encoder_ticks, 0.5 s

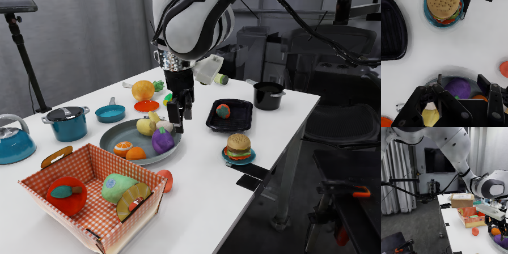R joints -15 29 -6 -111 1 139 -10, 571 -232 106, -5 -4 -100, 18 98 -4, 70. Camera 464 398 458, 12 -86 -49, -99 -13 -3
1876,2380,1975,790,2056,3625,1930,70

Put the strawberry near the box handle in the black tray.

2000,2386,1944,840,2026,3534,2224,70
